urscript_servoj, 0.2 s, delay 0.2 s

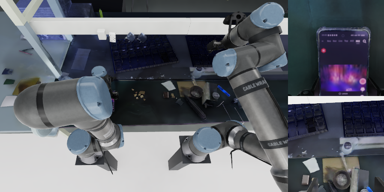R joints -73 -54 -112 -76 81 16, 380 -374 399, 48 -2 -88, -3 -100 1, 88. L joints -79 -87 -146 -37 90 9, 331 233 -4, 0 0 -100, 3 -100 0, 74. Camera -199 10 920, 52 -2 -85, -2 -100 1
servoj([-1.2754, -0.9435, -1.9605, -1.3309, 1.4106, 0.2750]) # right
rq_move(0) # right
servoj([-1.3824, -1.5134, -2.5540, -0.6457, 1.5734, 0.1545]) # left
rq_move(38) # left

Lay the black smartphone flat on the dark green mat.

servoj([-1.3813, -1.5442, -2.5787, -0.5893, 1.5731, 0.1556]) # left
rq_move(94) # left
